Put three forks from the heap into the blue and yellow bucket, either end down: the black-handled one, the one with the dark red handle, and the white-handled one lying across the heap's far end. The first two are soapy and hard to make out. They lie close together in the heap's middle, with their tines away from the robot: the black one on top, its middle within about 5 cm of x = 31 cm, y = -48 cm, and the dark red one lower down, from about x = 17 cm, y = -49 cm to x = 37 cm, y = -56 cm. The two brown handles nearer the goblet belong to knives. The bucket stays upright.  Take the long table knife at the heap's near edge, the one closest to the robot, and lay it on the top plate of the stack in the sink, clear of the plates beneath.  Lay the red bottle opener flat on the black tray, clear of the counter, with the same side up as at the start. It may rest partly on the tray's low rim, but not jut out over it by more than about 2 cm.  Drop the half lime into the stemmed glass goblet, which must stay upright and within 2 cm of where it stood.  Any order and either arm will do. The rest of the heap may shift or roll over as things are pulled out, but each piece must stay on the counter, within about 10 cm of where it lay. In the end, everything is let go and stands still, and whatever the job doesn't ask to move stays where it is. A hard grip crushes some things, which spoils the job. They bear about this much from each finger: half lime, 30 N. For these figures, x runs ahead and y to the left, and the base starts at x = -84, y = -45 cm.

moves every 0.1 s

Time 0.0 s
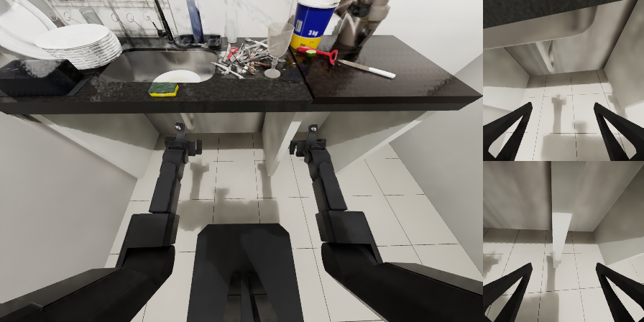C560 R573630354509554584599488497099e579607236 L437627352491550586599515502099e433607233

R502478498498500501500 L503480498497500499500
R506456495495500503500 L506461496494500497500
R506433499499499503500 L510438500498500496500
R514425502501501501500 L508431503499500497500
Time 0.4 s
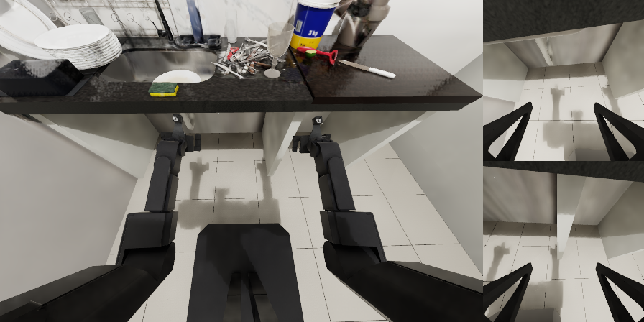C560 R572619350505564577600492501099e581606238 L439617349492562578599512502099e433607236

R514426503500501501500 L510433502499500496500
R511428501500500502500 L510437500499500496500
R512430500500501502500 L511439499498500496500
R513431499500501502500 L511439499497500496500
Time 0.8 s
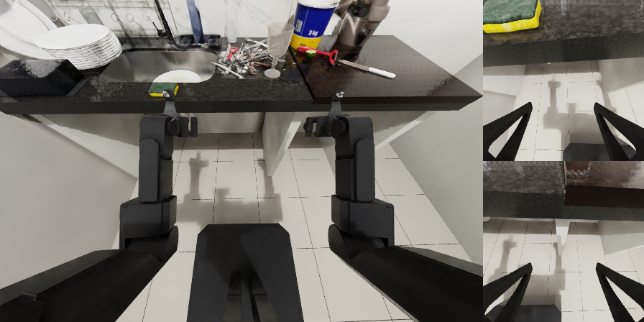C560 R574596349501570571600495503099e587602248 L442596347494570571600507501099e431603247

R510431501500501503500 L511438501498500496500
R512432501499501502500 L511439501498500496500
R510432508499501502500e606415540 L514442504497500496500
R512436512497499497500e619384540 L500446505494502509500e365339579
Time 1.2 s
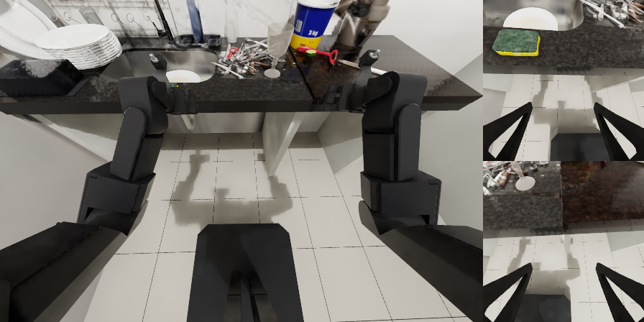C560 R576572350494574567600506502099e606584263 L448575348502573568600495503099e411583267

R514444520493501492500 L506448511491499506500e423337580
R509446530495505495500 L514451514488496504500e469349572
R502460540493506499500 L511455524488493506500e499373559
R509467543492508498500e498428540 L507455535491492507500e518401545
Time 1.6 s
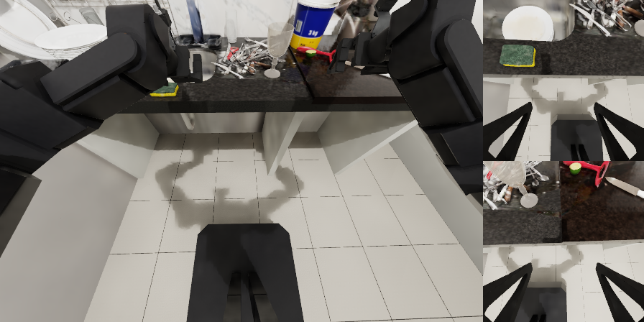C560 R575552361499580560600502500099e623546281 L456557355499583556600498505099e397535291

R515466547493510499500 L511465539492492503500
R515464547494510498500 L520476536491493501500
R508467548493509501500e476444533 L519477537491493501500
R501467548493507500500 L517468539492493501500
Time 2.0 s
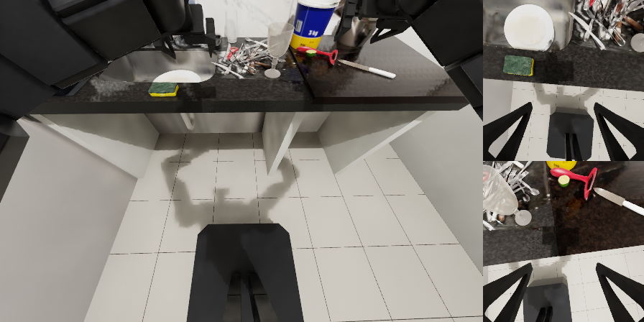C560 R579541376505585553600501490099e618525293 L463548366495589546599500511099e409516302

R505477530496506500500 L506479526496494500500
R505493513498505501500e491487507 L496492513500495501500
R502503501 L492506501
R503503500 L493507501
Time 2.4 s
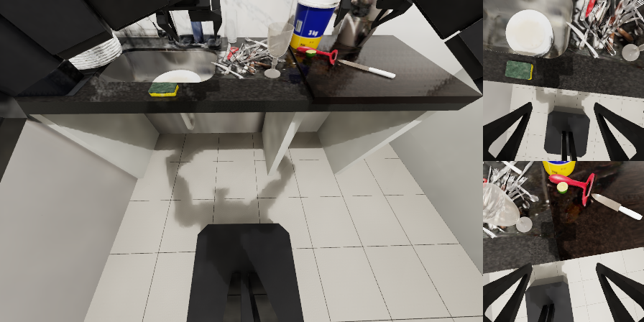C560 R578535384507587549599499487099e612517298 L467541372494590543599499514099e416508305

R503499501 L494506501
R503499501 L493506501
R503499500 L495505500
L496502500
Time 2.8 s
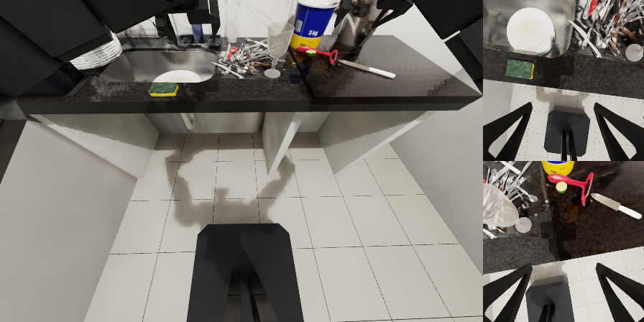C560 R579536384507587549599499486099e612517298 L466542372494590542599500515099e415508305

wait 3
B505501500
B510502501
B514502500
B518503500
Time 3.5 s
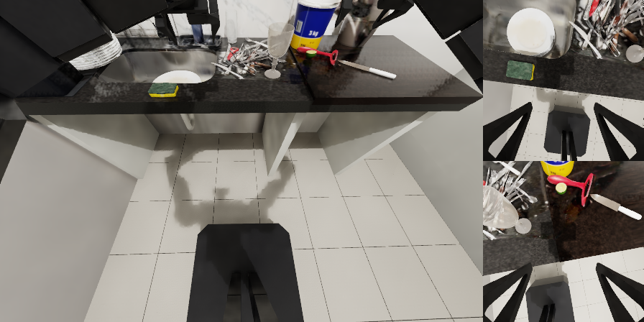C560 R579536384508587549599499486099e613517298 L465542372493590542599500516099e415508305

B520504500
B520504500
B521504500
B521504500
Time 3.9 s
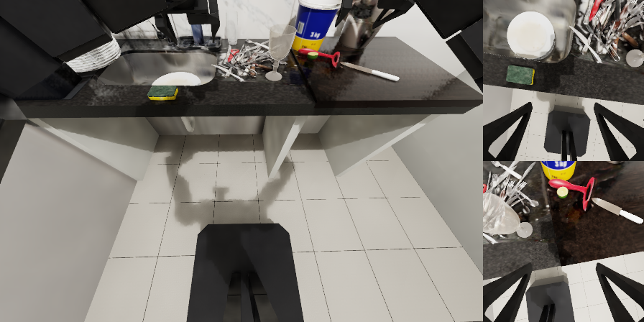C560 R580534383508587549599499486099e614515297 L466540372493590542599500516099e416507304

B521504500
B521504500
B520504500
B520504500
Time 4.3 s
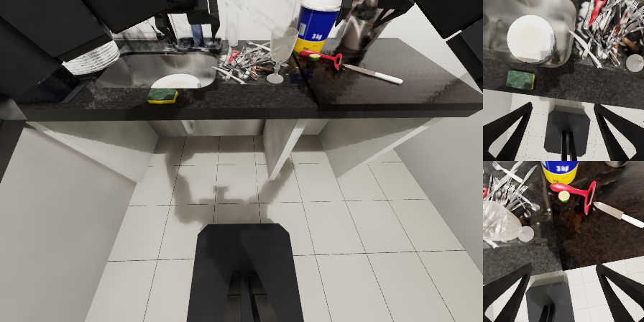C560 R582538384508587549599499485099e614520298 L468544374494590542599500515099e417511307

B520504500
B520504500
B520504500
B521504500
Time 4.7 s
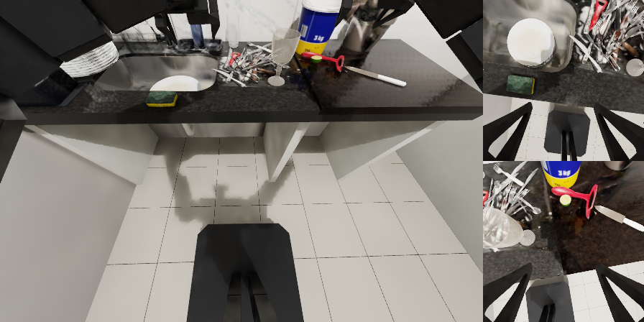C560 R578538381508587549599499485099e611520295 L464545370494590542599500515099e413511303

B521504500
B521504500
B521504500
B520504500
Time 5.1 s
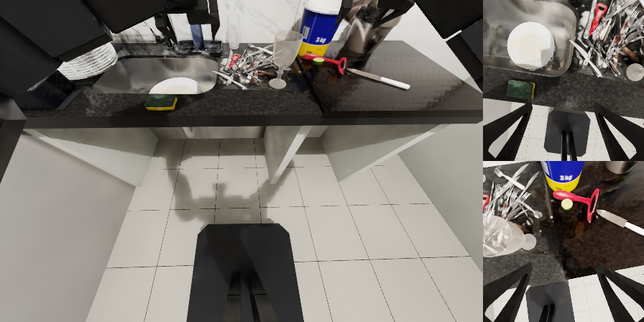C561 R582536381508587549599499484099e614518294 L468543371494590542599500514099e417509304

B520504500
B520504500
B520504500
B520504500
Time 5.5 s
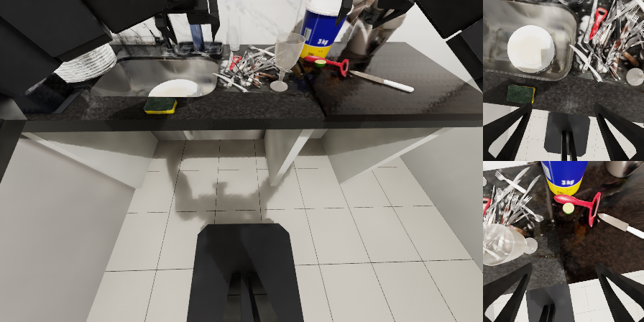C560 R585534382508587549599499484099e617515296 L471540373494590543599500514099e420507306

B520504500
B521504500
B521504500
B521504500
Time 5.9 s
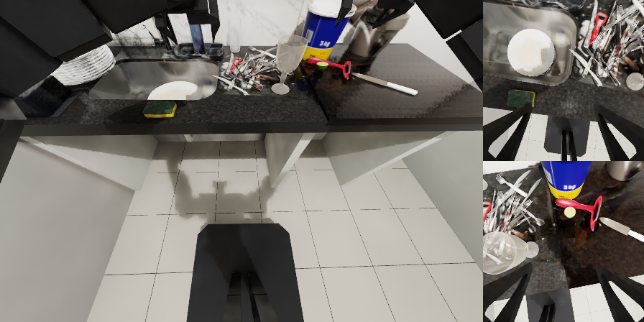C560 R579531383508587549599499486099e613513297 L466538372493590542599500516099e415504304

B521504500
B520504500
B520504500
B520504500
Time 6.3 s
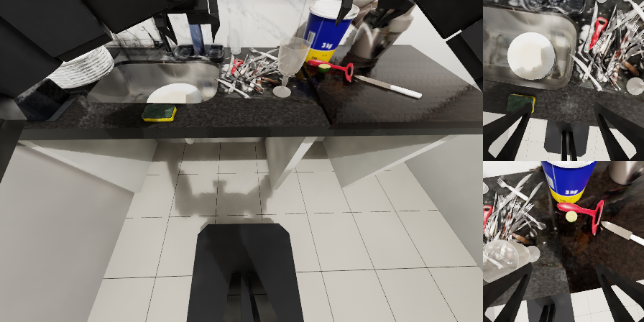C560 R582536384508587549599499486099e615518297 L468543372493590542599500515099e418509305

B520504500
B520504500
B521504500
B521504500
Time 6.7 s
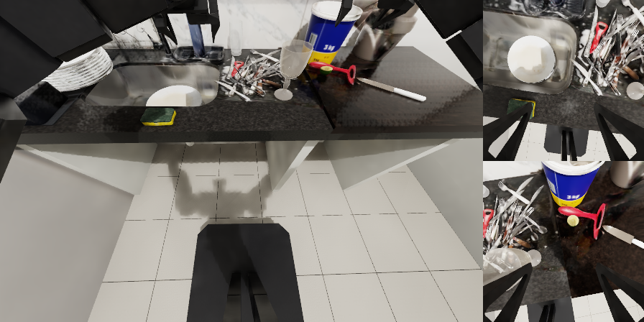C560 R580535384508587549599499485099e613516298 L466541374494590542599500515099e415508306

B521504500
B521504500
B520504500
B520504500
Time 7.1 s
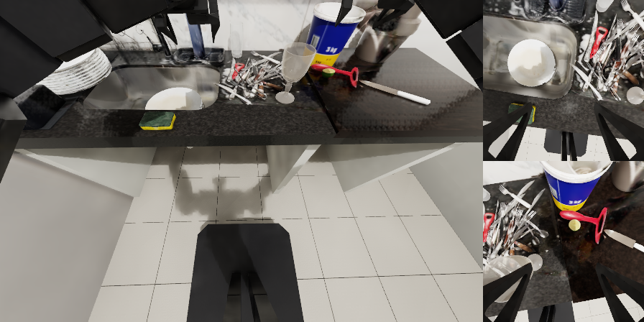C560 R581535381508587549599499485099e613516295 L467541371494590542599500515099e416508304

B520504500
B520504500
B520504500
B520504500
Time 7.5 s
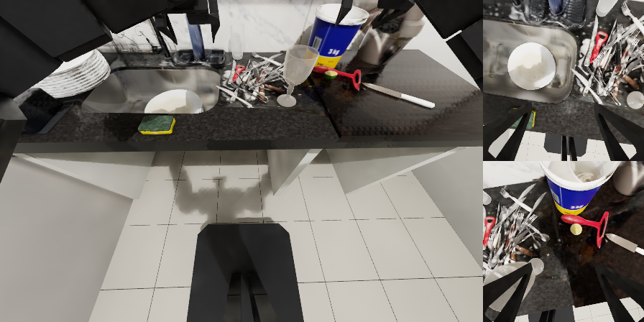C561 R582535382508587549599499485099e615517296 L468542372494590542599500515099e417508305

B520504500
B516503500
B511502500
B506502500
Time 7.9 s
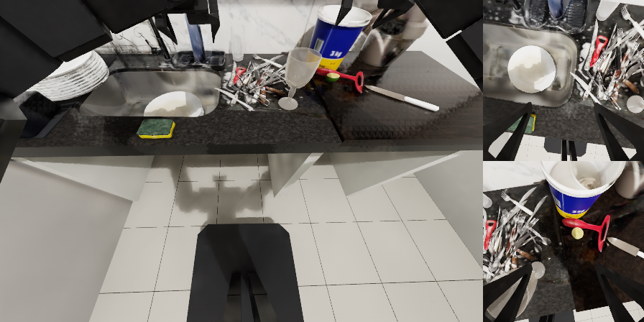C560 R584535383508587549599499485099e617517296 L470542372494590542599500515099e419508305

hold
hold
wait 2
R506509504503502499494 L512507498496494498488
R513517508505504499494 L524515496493489496488
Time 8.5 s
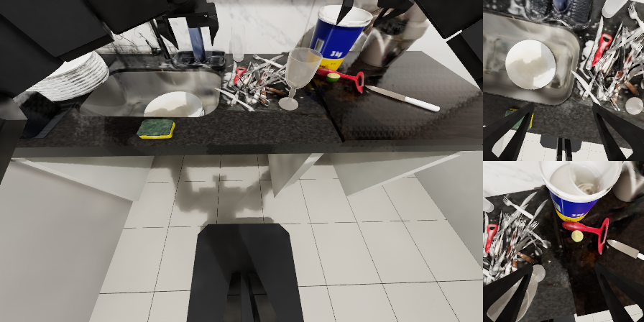C560 R582536385509584553599500483095e614519296 L467546371493592538597498523090e418509306

R517527508504505499490 L536515498492488497482
R517536508503505498493e505509496 L541513496492489497489e545488514
R518534507503505498490e505507496 L535511499493487497482
R521531506502506496494 L531512499493486497488
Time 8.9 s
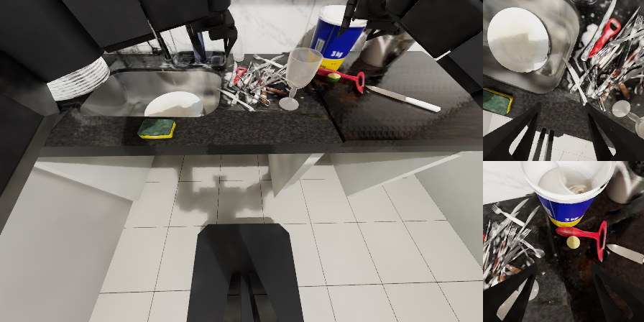C560 R588544389514579559597500477082e615522295 L481553369494597524591496541066e434507311

R517529509504506498489 L532515499492486496482
R515536508503506499493 L534517497491487497489
R513538508502505499493 L533500498490487497482
R505524505 L519494501495493498488
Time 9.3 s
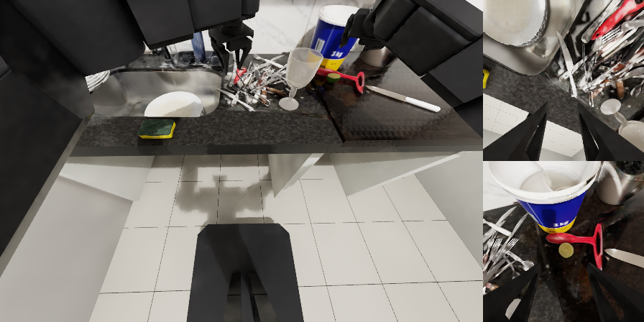C560 R595554392520575563595499470071e616527294 L493559367496600508583499556043e449506314

R500514501 L504485509503497501493
R497506501 L499493503
R496506501 L499499501
R496506501
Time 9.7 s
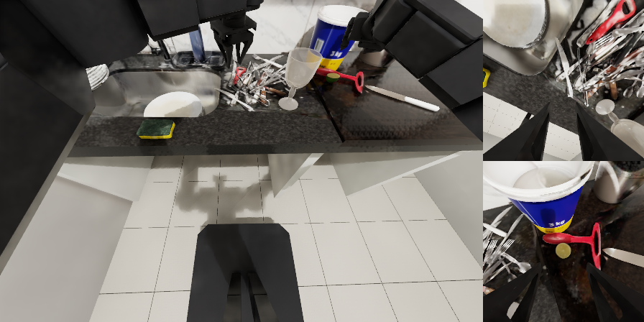C560 R596554392521575563595499469070e616528294 L494556368496599510582498557039e452503313

R495507500
R495506500
R497503500
hold
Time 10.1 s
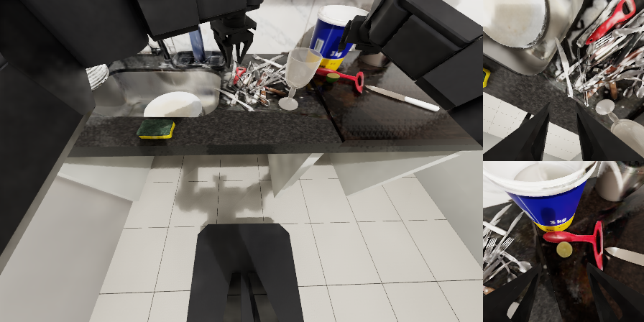C560 R595556392521575562595499469070e615529295 L494556368496599510582498557039e452503313

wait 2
R501508504 L503497500499499500490
R501508504 L504496500499499500490
R501508501 L502495502501499500494
R500502499 L505497500
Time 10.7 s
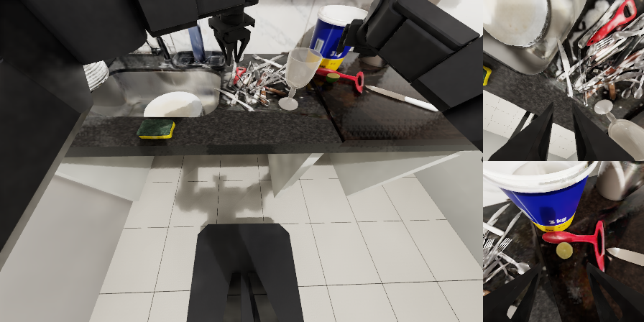C560 R595558393521575562595499469070e615530295 L493555369496600509580498559029e452502313

L506500499
L505500499
L505500498
L505500498
L503500499
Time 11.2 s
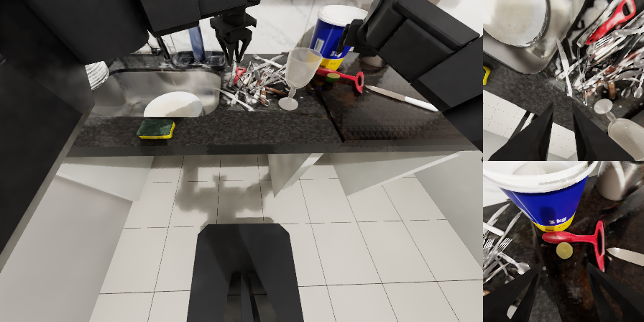C560 R595558393521575562595499469070e615530295 L494555369496600509581498559029e453502313

hold
hold
hold
R502504502 L501505500499508501500
R503509504 L502510500498515502500
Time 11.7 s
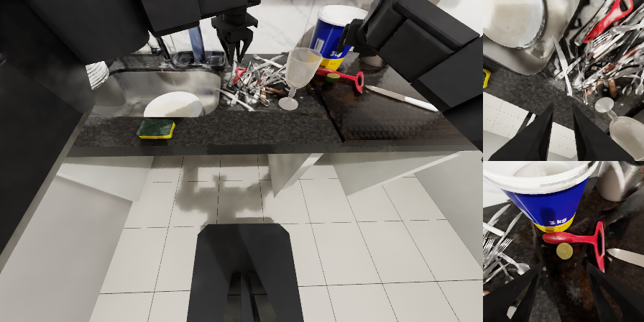C560 R595558393521575563595499469070e615530295 L495555369496600509583498556029e453502313

R503514504 L503522499497513501500
R502518504499501501500 L504534497497509500500
R501516504 L504542496496503499500e502521504
R501513503 L505536497497498499500e506515502
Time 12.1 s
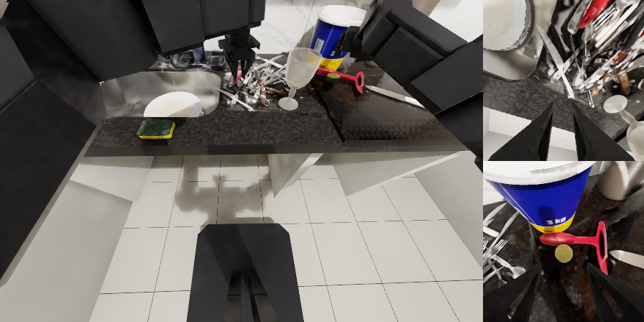C560 R596562395522574563595499469070e614532295 L498568368498600505590499544029e453509314

R501511502500501501500 L501522503500497501500
R500508501 L501514501
R499509501 L501518498497496499500
R499509502 L501516499498494499500
